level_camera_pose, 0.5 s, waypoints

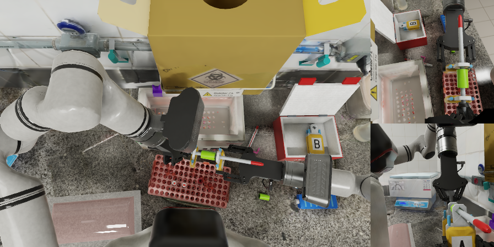R 95 579 76, -95 22 21, 21 -1 98, 50. L -3 549 97, 39 92 -8, -21 0 -98, 8. Camera 845, 0 96 29, 100 0 0
R524645269405522521521499598050 L499637274539592492479500402008

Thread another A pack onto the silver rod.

R521645269405522521521499598008 L499637274539592492479500402000
